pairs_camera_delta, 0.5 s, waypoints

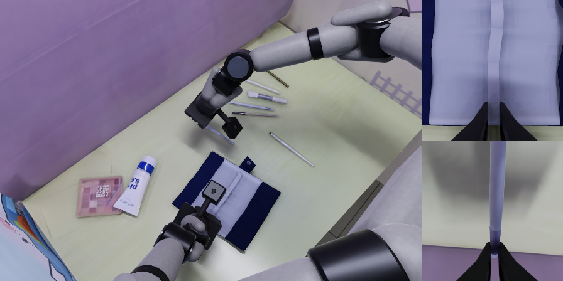R -41 -63 982, -33 29 90, -56 70 -44, 7. L -10 199 887, 28 7 96, 83 48 -28, 10. Camera 889, 0 -51 -86

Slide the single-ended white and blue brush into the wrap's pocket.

R: position x=-9 y=+51 z=-11 rotation rx=+0.8 ry=+0.2 rz=+0.4 grip=-7 | L: position x=+1 y=+2 z=+0 rotation rx=-0.7 ry=+0.2 rz=+0.1 grip=-10
